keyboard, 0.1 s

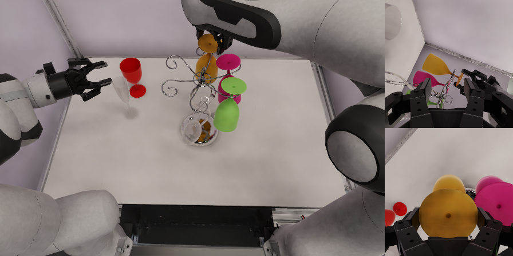R 51 573 629, -4 99 12, 72 11 -68, 72. L -277 622 553, 88 11 46, -6 -94 35, 47. Camera 947, 0 87 50, 100 1 0

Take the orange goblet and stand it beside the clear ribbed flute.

R> a1 r1 s5 x40 L> a1 x1
